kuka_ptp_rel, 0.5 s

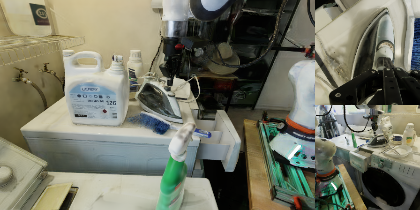R joints 36 -1 -17 -117 0 117 29, 524 174 279, -1 0 -100, 19 98 0, 0. Camera 330 719 485, 36 -81 -47, -90 -43 4

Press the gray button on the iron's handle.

PTP_REL {A1 0.01, A2 0.78, A3 0.01, A4 -0.82, A5 0.28, A6 1.56, A7 -0.11}
